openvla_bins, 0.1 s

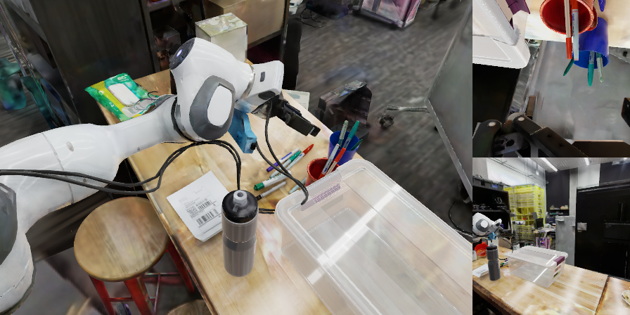R 164 -78 814, 77 32 56, -34 -53 77, 88. Camera 772, 0 -68 -73

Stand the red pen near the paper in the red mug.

done
